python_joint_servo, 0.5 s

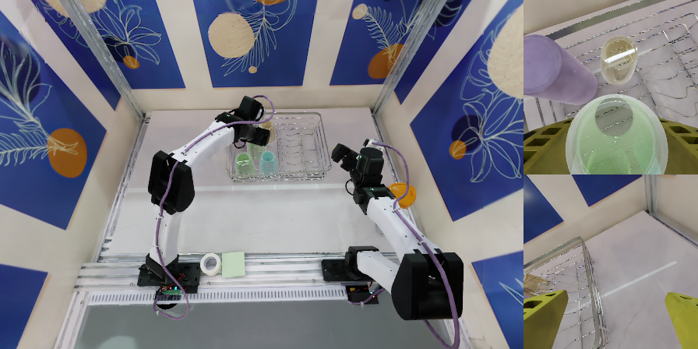R joints 0 62 32 5 8 27, 357 -330 183, 89 -15 -43, -31 -89 -34, 93. L joints -33 124 111 -41 -4 -8, 480 11 149, 54 -25 -81, -38 -92 2, 68. Camera -118 -7 854, 51 0 -86, -2 -100 -1
right.servo_j([0.007, 1.075, 0.554, 0.084, 0.147, 0.476])
right.gripper.move(0.093)
left.servo_j([-0.572, 2.169, 1.936, -0.707, -0.076, -0.141])
left.gripper.move(0.068)

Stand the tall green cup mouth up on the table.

right.servo_j([0.078, 0.994, 0.617, -0.039, 0.058, 0.630])
left.servo_j([-0.589, 2.079, 2.109, -0.863, -0.113, -0.144])
left.gripper.move(0.027)
